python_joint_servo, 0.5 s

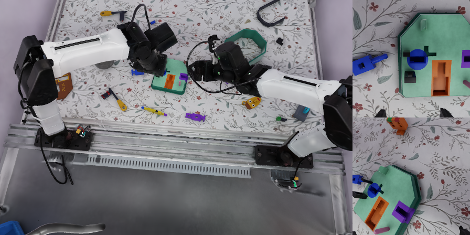R joints 48 90 49 -1 0 34, 283 -83 110, 50 55 -67, 37 -83 -41, 93. L joints -53 109 89 -58 -8 -44, 262 85 111, 25 -8 -96, -16 -99 4, 49. Camera -154 -21 854, 31 2 -95, 8 -100 1
right.servo_j([0.835, 1.575, 0.855, -0.015, 0.001, 0.586])
right.gripper.move(0.093)
left.servo_j([-0.926, 1.907, 1.558, -1.006, -0.143, -0.775])
left.gripper.move(0.049)

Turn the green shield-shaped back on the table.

left.servo_j([-0.935, 1.942, 1.589, -1.038, -0.171, -0.788])
left.gripper.move(0.048)
